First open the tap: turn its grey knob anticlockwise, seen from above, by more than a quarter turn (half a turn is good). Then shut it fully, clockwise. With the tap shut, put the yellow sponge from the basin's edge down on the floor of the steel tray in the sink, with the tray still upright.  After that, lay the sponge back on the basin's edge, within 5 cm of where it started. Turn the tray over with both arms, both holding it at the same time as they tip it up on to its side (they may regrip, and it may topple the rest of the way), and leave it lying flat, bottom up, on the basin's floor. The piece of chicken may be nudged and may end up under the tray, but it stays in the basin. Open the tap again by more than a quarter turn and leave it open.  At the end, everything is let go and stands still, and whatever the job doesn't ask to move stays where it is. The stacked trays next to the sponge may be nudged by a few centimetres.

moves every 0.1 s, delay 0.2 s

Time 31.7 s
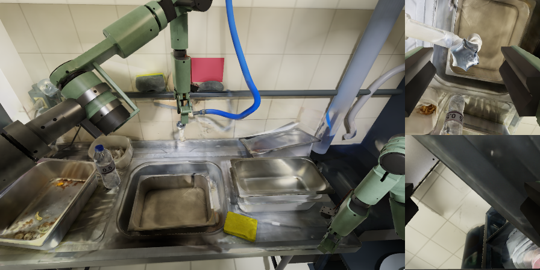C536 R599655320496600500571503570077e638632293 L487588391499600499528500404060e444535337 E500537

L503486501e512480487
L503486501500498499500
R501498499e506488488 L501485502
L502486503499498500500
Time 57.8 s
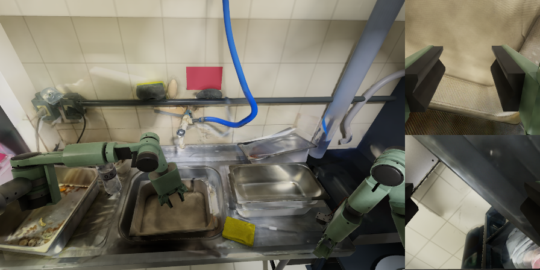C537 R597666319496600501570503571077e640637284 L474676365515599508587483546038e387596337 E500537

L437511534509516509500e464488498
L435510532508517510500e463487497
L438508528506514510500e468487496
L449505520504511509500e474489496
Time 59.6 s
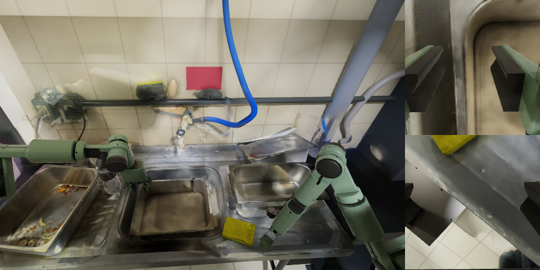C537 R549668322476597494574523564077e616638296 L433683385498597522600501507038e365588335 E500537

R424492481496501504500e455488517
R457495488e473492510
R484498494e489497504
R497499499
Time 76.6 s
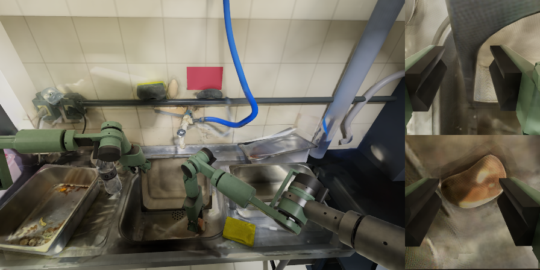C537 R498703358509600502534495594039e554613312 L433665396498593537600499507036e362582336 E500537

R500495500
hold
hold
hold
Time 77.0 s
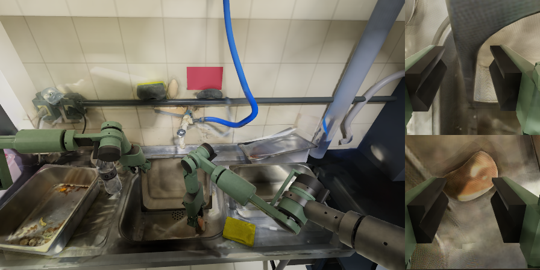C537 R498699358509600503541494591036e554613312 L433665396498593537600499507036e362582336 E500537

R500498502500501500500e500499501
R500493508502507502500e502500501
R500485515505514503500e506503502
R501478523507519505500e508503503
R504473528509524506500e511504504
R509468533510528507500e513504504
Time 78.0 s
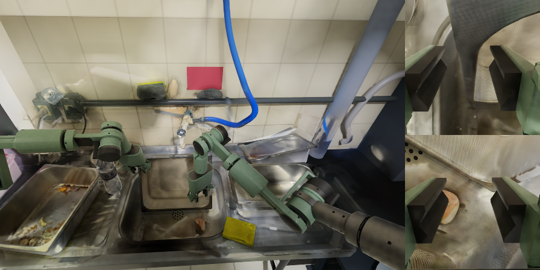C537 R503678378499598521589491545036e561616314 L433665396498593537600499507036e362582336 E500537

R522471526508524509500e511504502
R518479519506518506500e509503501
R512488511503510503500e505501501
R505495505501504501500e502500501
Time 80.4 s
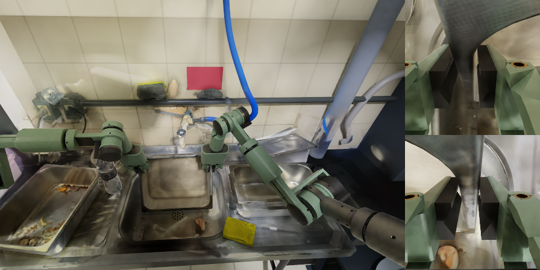C537 R511664398496592538600501508014e567617316 L433663395498592540600500505015e362583336 E500537

R501500487515501501490 L501498487516500501490
R502502487514501501490e520527479 L500500487515500501490
R501501491509500501490e517515490 L500500492509500501490
R502501491509500500490 L500501491508500501490
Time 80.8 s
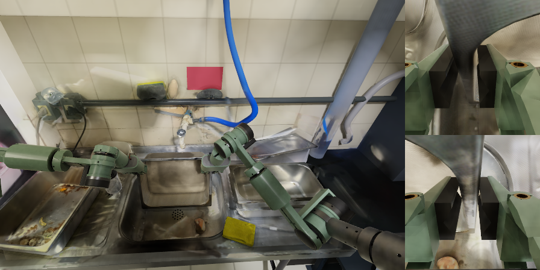C537 R511663393495581558600500507014e572628307 L433661390496580560600501506015e360588333 E500537

R502497490513500500490 L500497489512500501490
R501498489511500501490 L500497489512500500490
R502502489511500501490 L500501488511501501490
R502502489513501501490e519513486 L501502487512500501490
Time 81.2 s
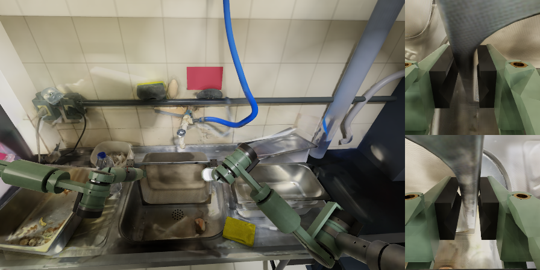C537 R512662388495572570600500508014e579635301 L434661386495570571600500506015e361595329 E500537

R501503489512500500490e518510489 L501503487512500500490e504530484
R502505491510500500490 L501507488510500500490e502528482
R502508491509500500490 L500510488509500501490
R502509491509500500490 L500510489509500501490
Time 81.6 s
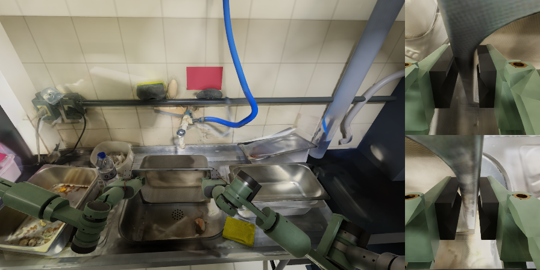C537 R512664384494558581600500508013e585640294 L434662381495557582600500506015e362605324 E500537

R502507493507501501490 L500508491507500501490
R502505491507501501490 L500506490506500501490
R501503489507501501490e509504493 L501504488507501500490
R501504488507500500490e509504494 L501503487507500500490e503517485
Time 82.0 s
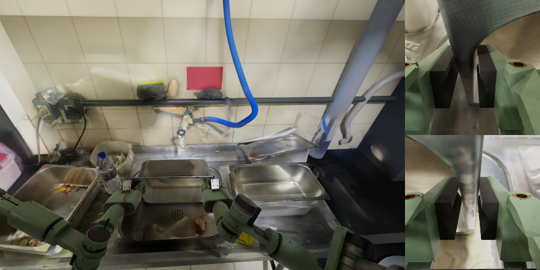C537 R512667380494548588600500507013e589644287 L434664378494546589600501506015e365613319 E500537

R501503488507500500490 L500504486507500500490e504518485
R502503490506500500490 L501504489505500500490
R501504490506500501490 L501504489505500501490
R501504489507501501490 L501504488507500501490
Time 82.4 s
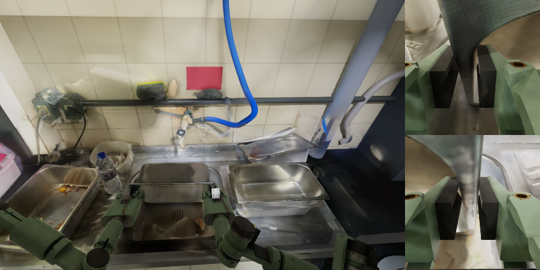C537 R512668375493539592600499508013e592646283 L434666372494538593600500506015e367619315 E500537

R501505488508500500490 L501504487508500500490
R501504488508500501490 L500505487508500500490
R501503493504500501490 L500503492504500500490
R501505493505500501490 L501504492505500501490
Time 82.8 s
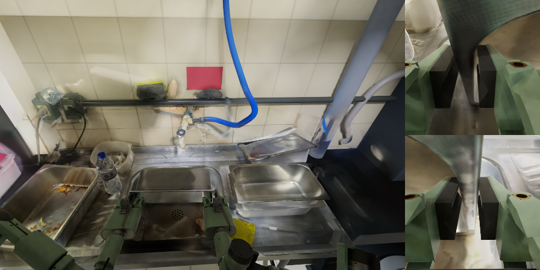C537 R513670370493528596600498508013e594648278 L435668368494526596600500506015e370624311 E500537

R501507491509501502490 L501507490509500501490
R501506491509501501490e496505477 L500508490509500500490
R499502501505500501490e496504483 L499504501505501501490
R499501511 L499501510
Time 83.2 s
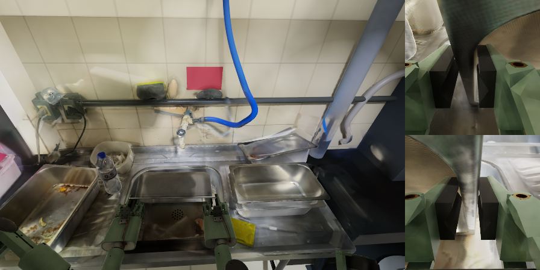C537 R513672368493519598600498507013e595649275 L435670365494518598600500506015e373627308 E500537

R499501514501500502490 L499501513501500500490
R500500515 L499500514
R499499511e496500498 L500500509
R499499504501500501525e496501494 L500500503500500500524
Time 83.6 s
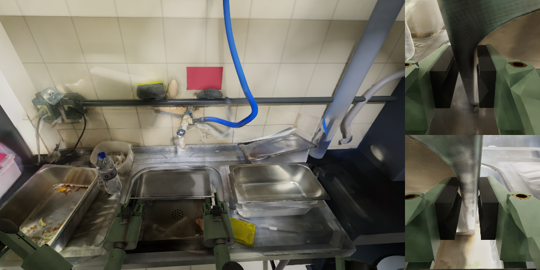C537 R513673371493516599600498507013e593650272 L435671368494514599600500506015e373628307 E500537

R501500500501501501525 L500500501501500500524
R500500500500500500522 L499500500500500500521
R500500500500500500506 L500500500500500501506
hold
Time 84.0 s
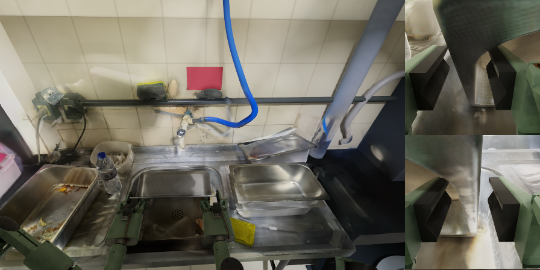C537 R513672373493514599600501507036e592650272 L435671370494514599600500506036e373627308 E500537

hold
hold
R500502498494500499500 L500501497494500500500
R500504495488500499500 L500504494489500499500
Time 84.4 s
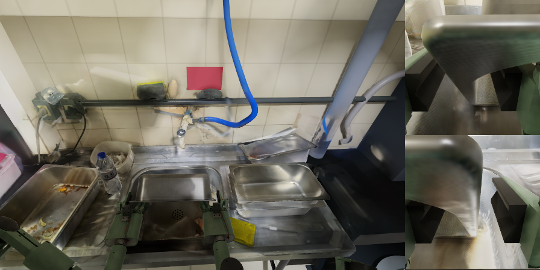C537 R513672373493514599600500507036e592650272 L434671370494514599600500506036e373627309 E500537

R501505494487500500500 L500505494487500499500
R501505494487500500500 L500504494487500499500
R501504494487501500500 L500504494487500499500
R501504493487501500500 L500504494487500499500
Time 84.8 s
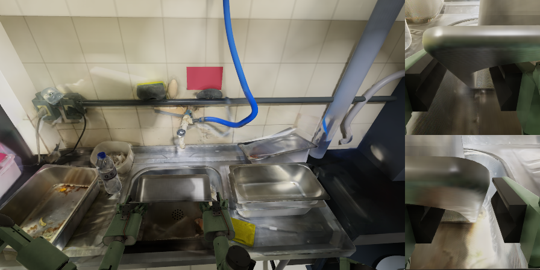C537 R513674371493532594600499507036e592650271 L435673367494532595600500506036e370625310 E500537

R501501490491500501500e500498508 L500500491491499500500
R500497488495500501500e502499506 L500497488495499500500
R500496488496500500500 L500497488496499499500
R501497486496500500500 L500497487496499500500
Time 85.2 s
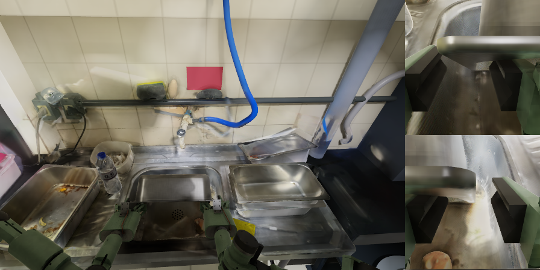C537 R514675367494545589600500506036e591649272 L435673364494544589600501507036e367623311 E500537

R501497486496500500500 L501497487497499500500e501507492
R500498492 L501499492e500507491
R500498492498500500500e500499506 L501499491497500500500
R501497488496500500500e499498506 L501497488496499500500
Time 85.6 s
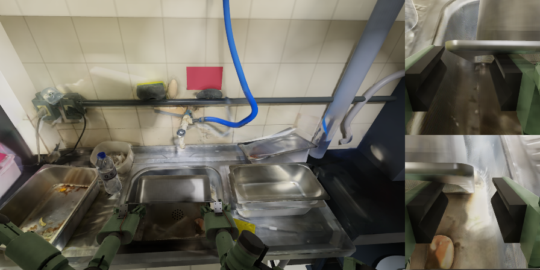C537 R514673362494549587600500507036e591649272 L435672359493548587600500508036e368624309 E500537

R501497487496500500500 L501497487496499500500
R501497486496501500500 L501497486496499500500
R501497486496501499500 L501497486496499500500e502509489
R500498492e499498506 L501498492e499508489
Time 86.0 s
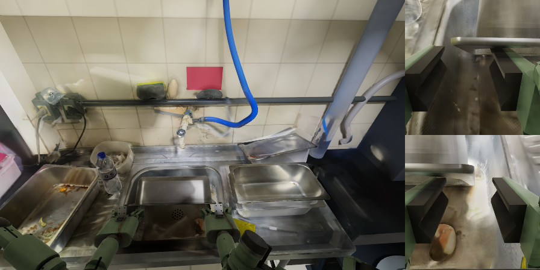C537 R514672357494554584600500507036e591649273 L435670354492553584600501509036e369626307 E500537

R500499492e503499507 L500500491
R501499488 L500500487500498500500
R501500486499500500500 L501500486
R501500486 L502500485501498500500
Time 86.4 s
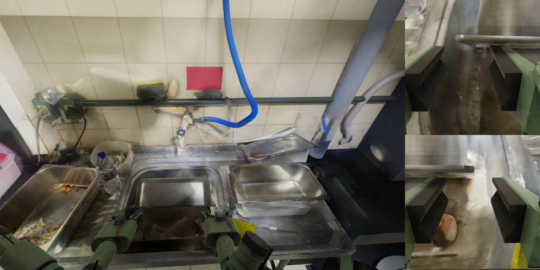C537 R514671352495556583600500506036e590649272 L435669349490555583599501511036e370630303 E500537

R501500486 L501500486e506512483
R501500486e503500500 L501500486500499500500e504512482
R501500488e503500503 L500501486500498500500
R501500488 L501501487
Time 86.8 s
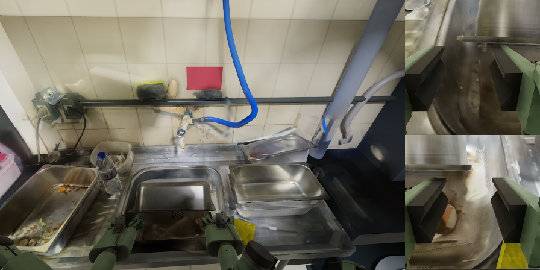C537 R515671346495557582600500506036e590650270 L436670343489555583599501513036e374634299 E500537

R501500487 L501500487501498500500
R501499486 L501499487
R501499486499500500500 L501500486500499500500
R501500487 L501500487500498500500e505509483
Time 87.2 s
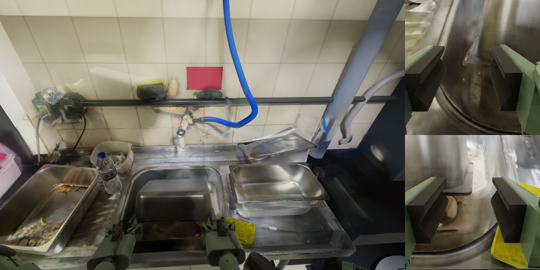C537 R515671342495557582600499506036e591650269 L436669338487553584599500516036e376637295 E500537

R501500489 L501500488e505509483
R500500490e501500499 L501501489501499500500
R500500491e501500499 L500501491
R498495495 L500495494
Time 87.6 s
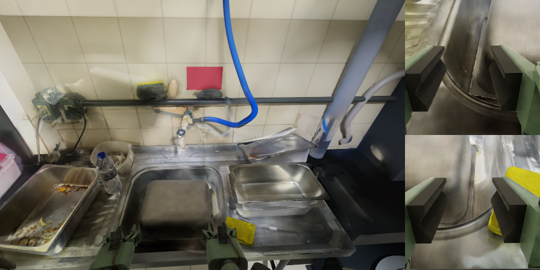C537 R516671336495558581600500506036e590650266 L436669333485553583598500518036e378640290 E500537

R496489498 L500489497
R495487497 L501487498
R495487497 L501487498e505504493
R495487498 L501487498e504505490
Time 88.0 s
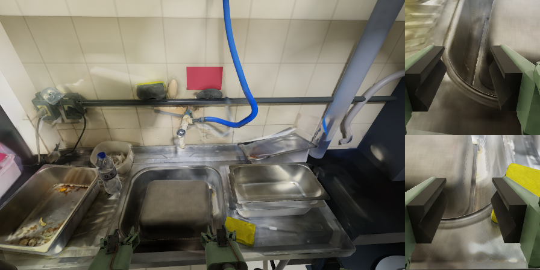C537 R514669333495558581600499507036e588650266 L436667330484553583598500518036e380641288 E500537

R496489499 L500490498
R498494499 L500496499
hold
hold
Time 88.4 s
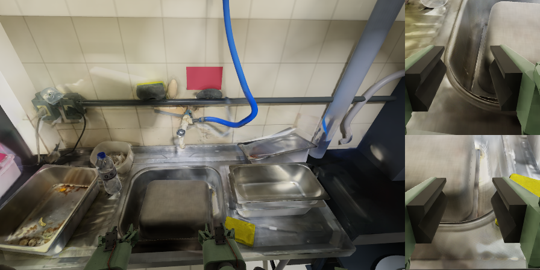C537 R512664333495558581600500507036e585650266 L436662330485552584598500518036e382642286 E500537

hold
L501498504500499500500e503500502
L501494513500498501500e507498508
L502487525500497503500e512494517
L503480536499496503500e518491525
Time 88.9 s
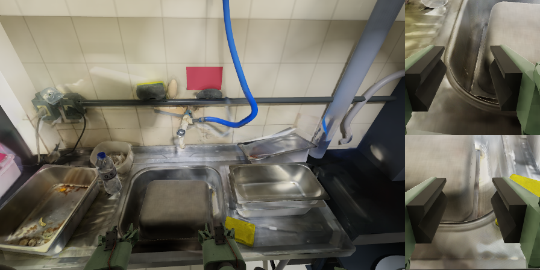C537 R512664333495558581600500507036e585650266 L436661332483553583598501519036e384641289 E500537

L505474544498495503500e522487531
L507468548497494503500e527483535
L509463548495495501500e529479537
L512459545492497499500e531474538
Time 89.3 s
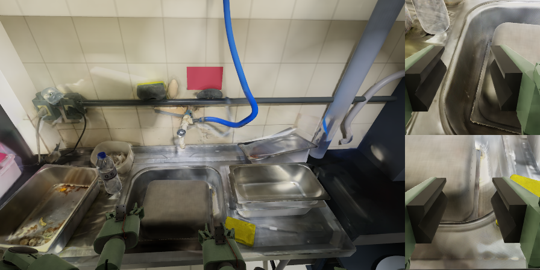C537 R512664333495558581600500507036e585650266 L438652347475554581597506525036e390637298 E500537

L516456542490499497500e533470538
L522456534488502496500e534467536
L526454527487505494500e535464533
L530454519487509493500e534464529
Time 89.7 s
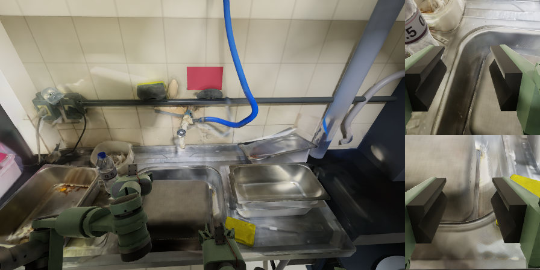C537 R512664333495558581600500507036e584650266 L443635365474565572596509527036e403626313 E500537

L533455512488512493500e532464524
L535456506489514492500e531464521
L534460500490514492500e527467516
L531464496492514493500e524471512
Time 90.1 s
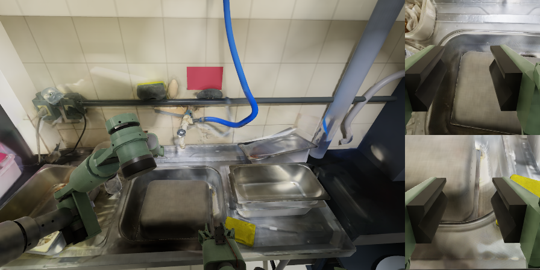C537 R512664333495558581600500507036e584650266 L458614373493581559600502508036e419610326 E500537

L526469494494514494500e520476509
L519477495496510496500e514482506
L512487497498506497500e509489503
L505495498e504496501
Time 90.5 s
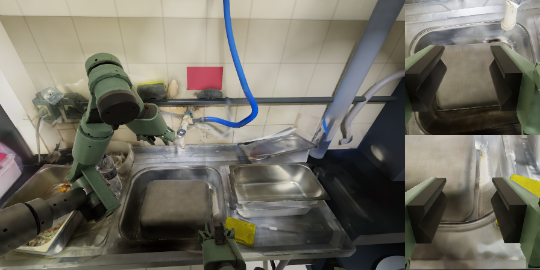C537 R512664333495558581600500507036e584650266 L468603371509586551599494491036e426600330 E500537

hold
hold
hold
hold
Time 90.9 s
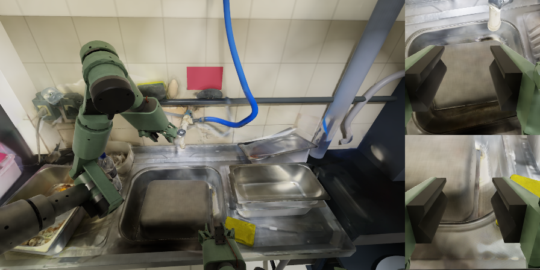C537 R512664333495558581600500507036e584650266 L470600371513586550599493487036e428597331 E500537

L501499501499500501500e502497501
L503499504499503503500e503494502
L506498508499506506500e503490504
L508498511497509508500e504485506
L510497514496512510500e506481507
L511496516496513511500e507478507
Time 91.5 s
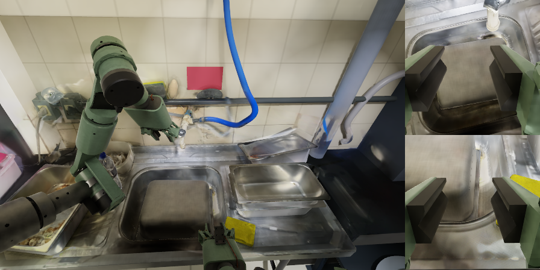C537 R512664333495558581600500507036e584650266 L471600373510588546598499481036e429595332 E500537

L511496517495515511500e507475508
L512496517493517511500e508471508
L511496516492517511500e508469507
L510495515492518510500e509467506
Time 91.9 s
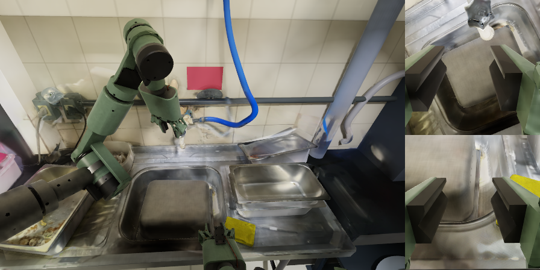C537 R512664333495558581600500507036e584650266 L476599380504592538590513458036e432585335 E500537

L508495515491519509500e509466505
L508496512490518507500e508465504
L507495509490518505500e508465503
L504495507490517504500e507467501
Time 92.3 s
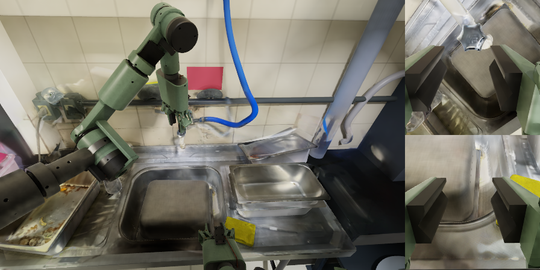C537 R512664333495558581600500507036e584650266 L480598387498597522569517429036e436570337 E500537

L503495506491516503500e507468500
L504495503492514501500e506471499
L503496501493512500500e505474498
L502496500494511500500e504478498
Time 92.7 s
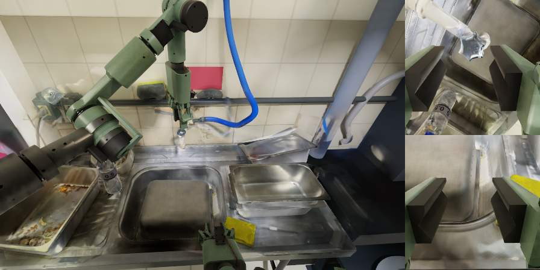C537 R512664333495558581600500507036e584650266 L482597389498599510550510414036e438558338 E500537

L501497500495509499500e504481498
L501497500496506499500e503486498
L501498500498503500500e502491499
Le500498500
